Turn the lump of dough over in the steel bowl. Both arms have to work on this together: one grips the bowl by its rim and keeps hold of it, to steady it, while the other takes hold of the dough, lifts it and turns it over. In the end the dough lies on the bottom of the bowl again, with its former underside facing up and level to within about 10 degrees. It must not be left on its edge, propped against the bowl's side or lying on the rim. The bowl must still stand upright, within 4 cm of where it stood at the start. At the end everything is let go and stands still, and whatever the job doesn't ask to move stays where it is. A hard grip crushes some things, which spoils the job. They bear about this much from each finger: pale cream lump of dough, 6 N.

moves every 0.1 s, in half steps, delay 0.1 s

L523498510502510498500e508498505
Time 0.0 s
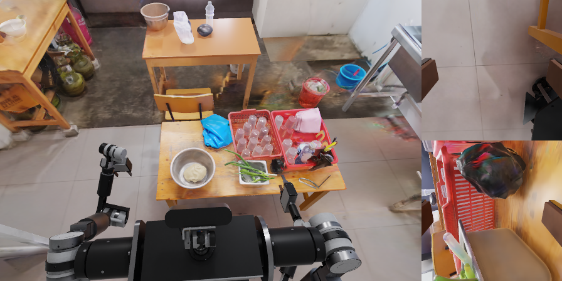C557 R607810380496537593501593463074e576790233 L372809385500600499600500504074e368786321

L586488536511536491500e529494518
L662472559521566481500e556488532
L726452565528586476500e577480541
L765432552534598476500e589472548
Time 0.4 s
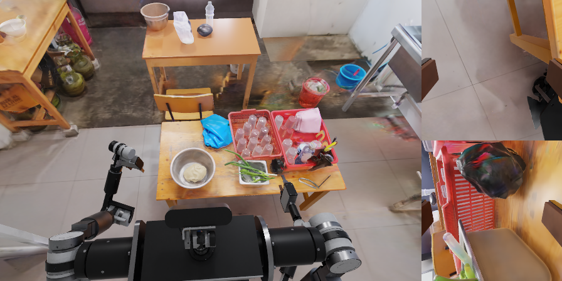C557 R607810380496537593501593463074e576790233 L397804394511599508594492467074e375784326

L773414526538600476500e591466544
L751410499536590478500e586466538
L698422483531572484500e568470527
L619450482519544489500e543480515
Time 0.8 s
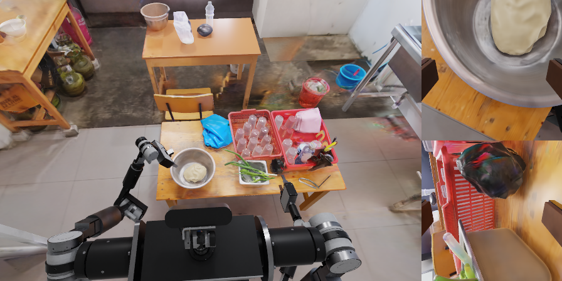C557 R607810380496537593501593463074e576790233 L452787398537591517549497413074e392778334

L545480491506514496500e518492505
L508496499
hold
hold
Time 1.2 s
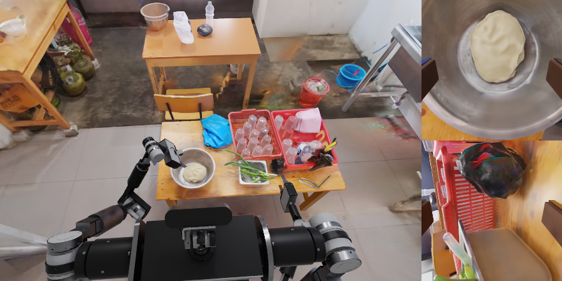C557 R607810380496537593501593463074e576790233 L462783397542589517538500407074e397776336

hold
R500496500e500502502
R502482502504496504500e504504506
R504462506512492507500e507508513
R508444507518488507500e509510517
R508426505521484509500e511512521
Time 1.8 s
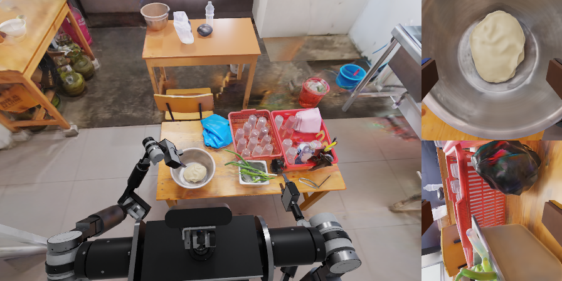C557 R607804380490531595499595469074e577791234 L462783397542589517538500407074e397776336

R508410501526484508500e512514523
R508398495530484506500e513514521
R511394487532484504500e514514523
R511398481532484502500e513512521
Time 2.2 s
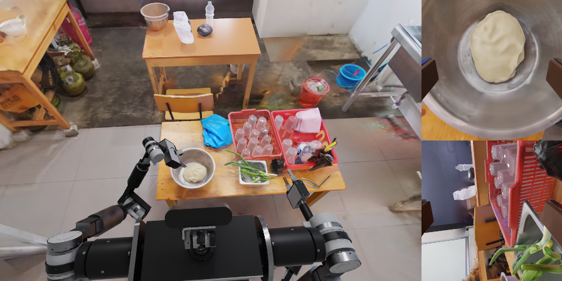C557 R608784380477511597496599488074e579793239 L462783397542589517538500407074e397776336

R509410479530486500500e511510519
R509430481524492500500e507508515
R505458486514496499500e504504506
R502484494e502502502
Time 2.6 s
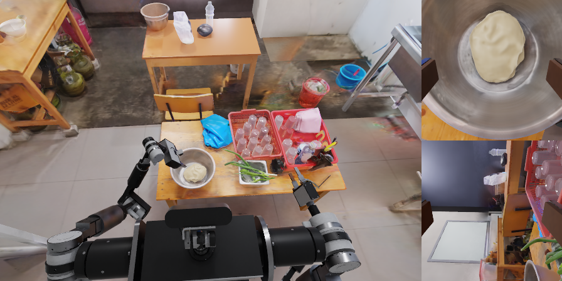C557 R610767375468492594496600508074e581795242 L462783397542589517538500407074e397776336

hold
hold
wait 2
R492500503500498500500e500502502
R465504514498492504500e501504510
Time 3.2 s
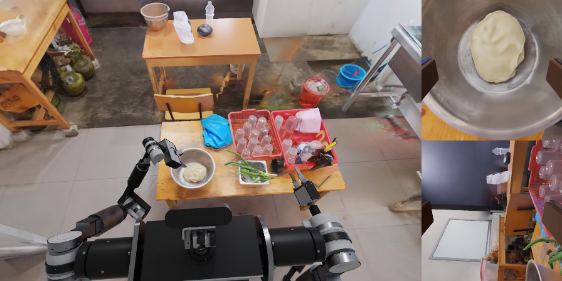C557 R610766375468491594497600509074e581796243 L462783397542589517538500407074e397776336

R428508527492484505500e503508518
R395510537488476505500e506512526
R369512539486470505500e510516535
R345514536484466505500e509516539
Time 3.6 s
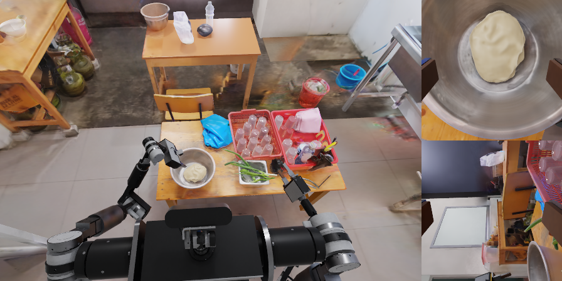C557 R592768381455496589492600500074e582797247 L462783397542589517538500407074e397776336

R328516528480464503500e511516545
R316522518478464497500e513518549
R315528504477466490500e514518553
R320534488475468484500e518516555
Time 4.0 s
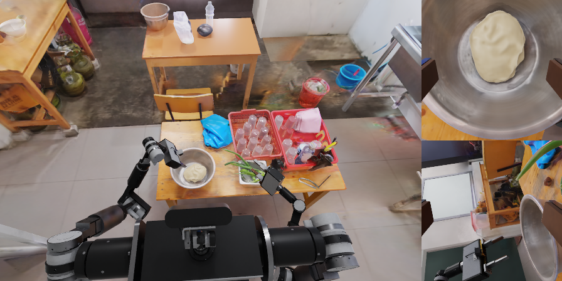C557 R554773386433510574494598482074e585801257 L462783397542589517538500407074e397776336

R333542477477472480500e520516559
R354550470480478477500e522514560
R374556465482482471500e522512562
R398558467486488469500e522510562
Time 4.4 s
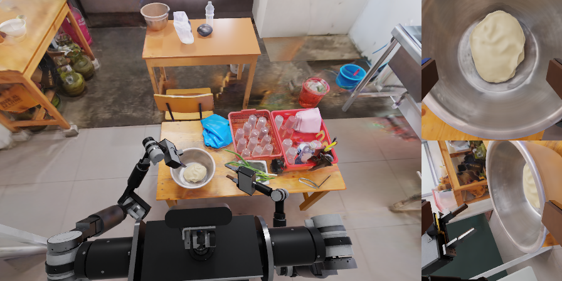C557 R520784381424533556515592465074e589804269 L462783397542589517538500407074e397776336

R422558471490494469500e524508558
R444558474494498470500e525506552
R461552481498502474500e521504546
R473544486501504478500e519502539
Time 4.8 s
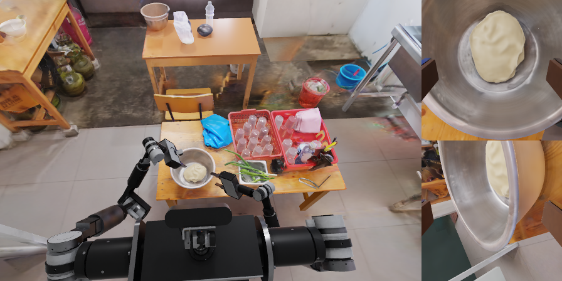C557 R505796375433554551536584459074e594806281 L462783397542589517538500407074e397776336

R485534491503504482500e516500533
R492524495503502486500e510500527
R496514498501502492500e505500516
R498504500e502500506
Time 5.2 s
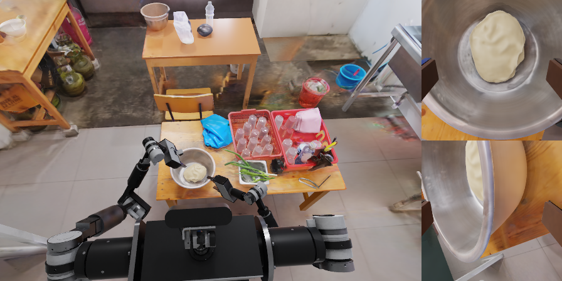C557 R502803373441561553544580459074e597806287 L462783397542589517538500407074e397776336

hold
hold
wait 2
R494506504500500500495
R489510507500500500495
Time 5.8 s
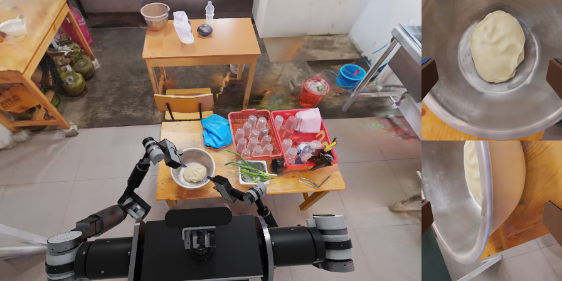C557 R501804373442561554545579458073e597806288 L462783397542589517538500407074e397776336

R491510507500500500492
R491510507502500500492
R491508507502498500492
R494508506500498500492
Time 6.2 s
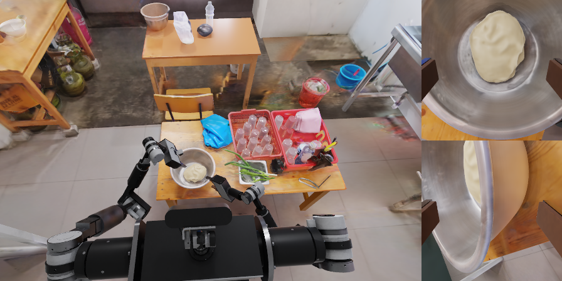C557 R499806375441560554544580459065e596806288 L462783397542589517538500407074e397776336

R493508508500500500492
R494506506500500498492
R494506504500500498492
R496504504500500500492
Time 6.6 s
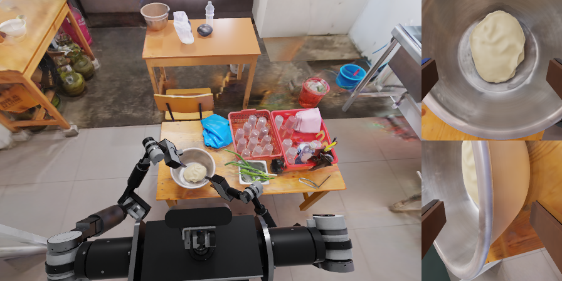C557 R498807376442561554545579459056e596806289 L462783397542589517538500407074e397776336

R496504504500500500492
R496504504500500500492e490500493
R498504502500500500492e491500491
R498504502500500500492
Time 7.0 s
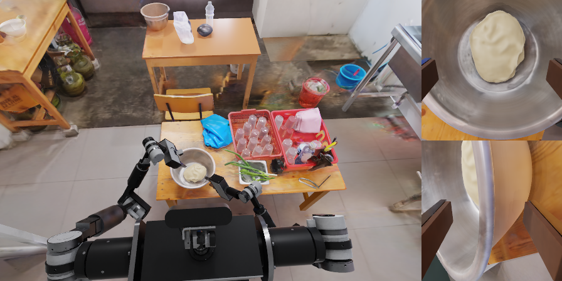C557 R497808377442561554545579459047e595806288 L462783397542589517538500407074e397776336

R498504504500500500492
R498502504500500500492
R496502502500500500492
R496502502500500500492
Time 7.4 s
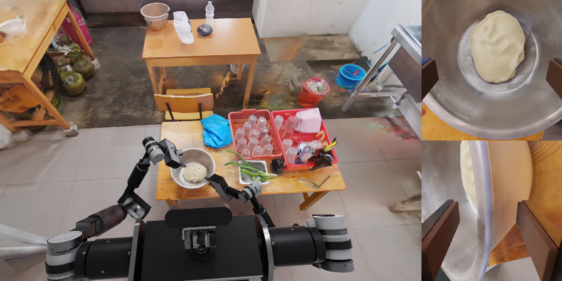C557 R497809378442561554545579459037e594806288 L462783397542589517538500407074e397776336

R498502502500500500492
R498502502500500500492
R496504502500500500492
R496504504500500500492
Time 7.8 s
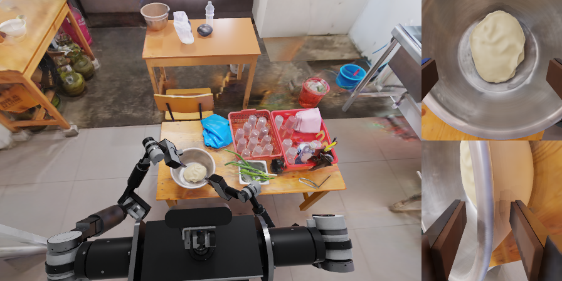C557 R496809378442561554545579459028e594805288 L462783397542589517538500407074e397776336

R498502504500500500492
R498502502500500500492
R498502502500500500492
R498502502500500500492
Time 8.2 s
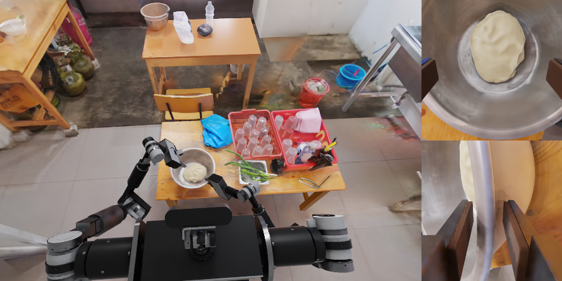C557 R495810379442561554545579459019e593805289 L462783397542589517538500407074e397776336

R500500500500498500493
R500500500500498500493
R500500500500500500495
R500500500500502500495
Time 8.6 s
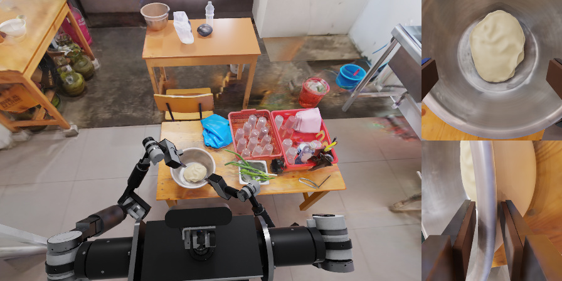C557 R495810379441561553545579459016e593805289 L462783397542589517538500407074e397776336

R500500500500500500506
hold
hold
hold
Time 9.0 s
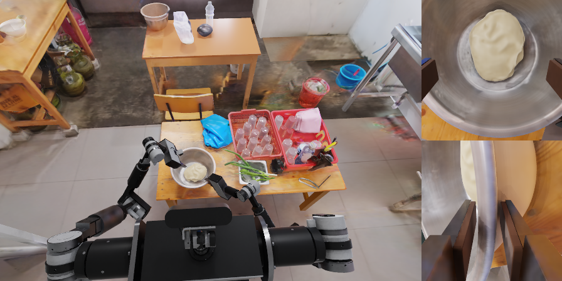C557 R495810379441561553545579459016e593805289 L462783397542589517538500407074e397776335

hold
L504522502498500502500e500504496
L512578503493500512500e501514486
L518640499491502521500e501522478
L513672491490502525500e502528470
L503662482490504525500e504526472
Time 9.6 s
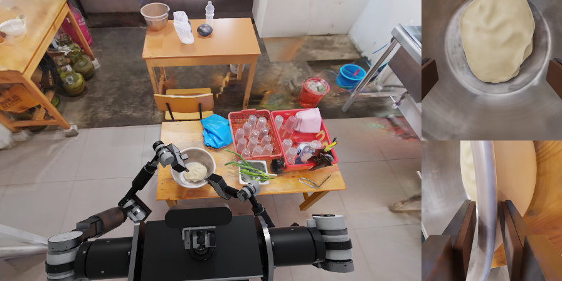C557 R495810379441561553545579459016e593805289 L465804397532594513538500407074e398779333

L499610482493504518500e503516482
L499544492497502508500e503506492
L498508498
hold
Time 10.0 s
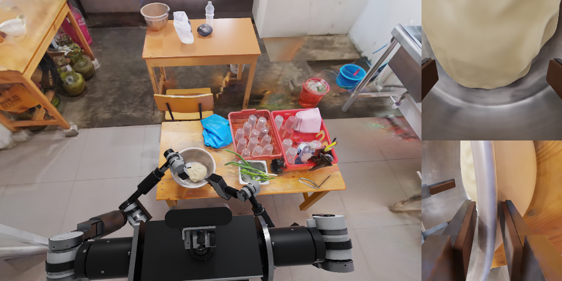C557 R495810379441561553545579459016e593805289 L465822395522597509536500407074e398782329

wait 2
L502508500
L504514500
L502514500
L502512500e473496510
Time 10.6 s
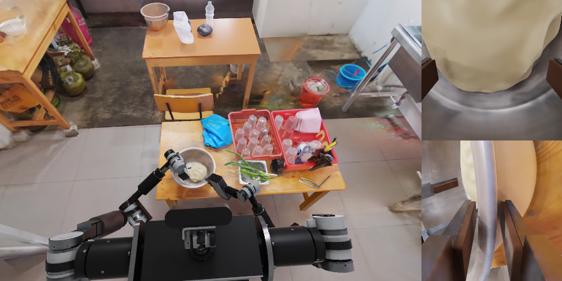C557 R495810379441561553545579459016e593805289 L465824395522597509536501407074e398782329

L502508500500498498500e469492516
L496508502
L500510500
L502510500
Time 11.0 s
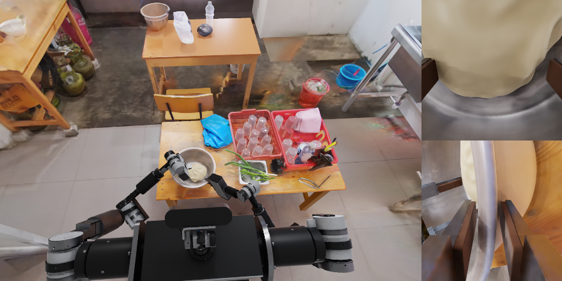C557 R495810379441561553545579459016e593805289 L466826395523597509536500407074e394781331

L502508500e487492509
L502508500e485492511
L498506502
L500506500
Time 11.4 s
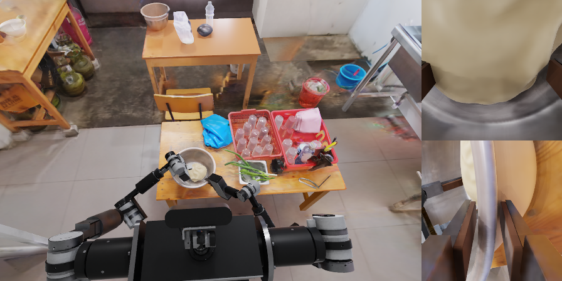C557 R495810379441561553545579459016e593805289 L466828395523597509536500407074e392781331

L502504500
L502504500
L502504502
L502504502
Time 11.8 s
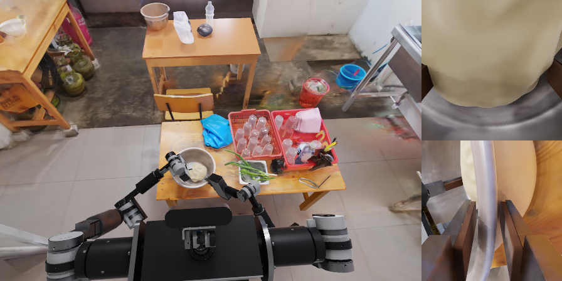C557 R495810379441561553545579459016e593805289 L466829395523597509536500407074e392781331

L502504500e493494508
L502504500e493494508
L502504502
L502504502
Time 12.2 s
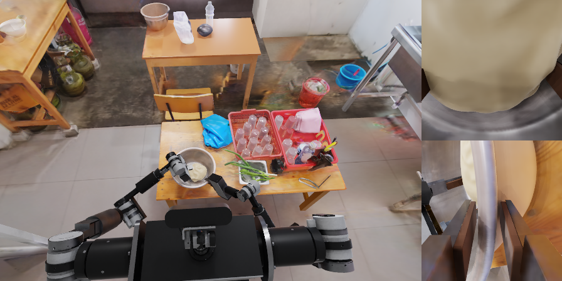C557 R495810379441561553545579459016e593805289 L467830396523597509536500407074e392780332

L502504500
L502504500
L502504500
L502502500
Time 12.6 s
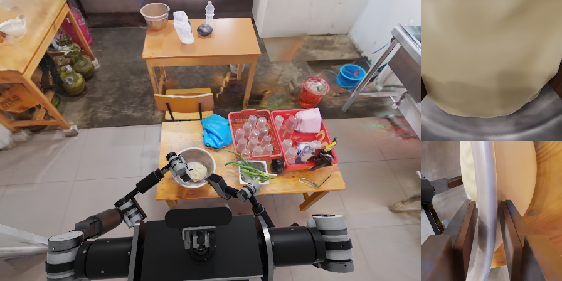C557 R495810379441561553545579459016e593805289 L467830396523597509536500407074e392780332

hold
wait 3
L500502500500502502495
L500502502500502502495
L502500502500502500495
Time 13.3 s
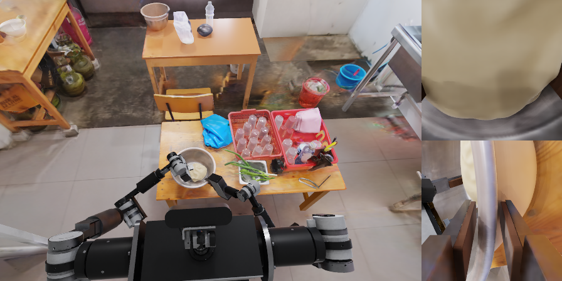C557 R495810379441561553545579459016e593805289 L468831396522597509536501407074e392780332

L500500500500500500508
hold
hold
L494494498495500510500
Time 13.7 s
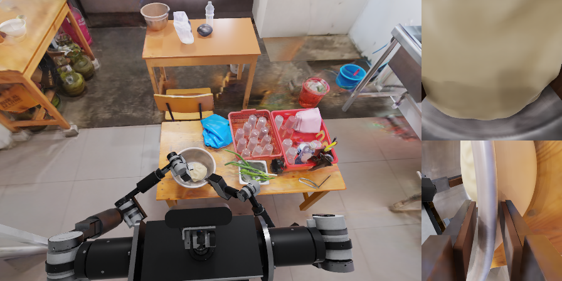C557 R495810379441561553545579459016e593805289 L468831396522597509536501407074e393779333

L488488495493498520500
L486480497492498524500
L486476497490500527500
L494482500493500516500
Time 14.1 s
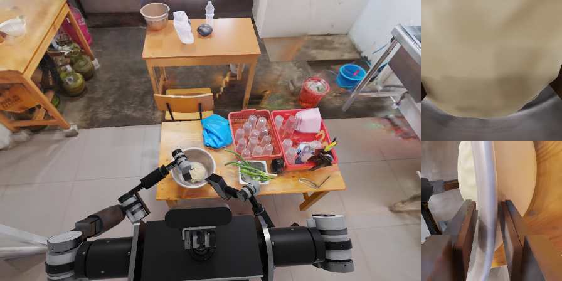C557 R495810379441561553545579459016e593805289 L465828395507600503536500407074e398774337

L492482499495500514500
L482480495493500522500
L492484497495500514500
L492484497495500514500
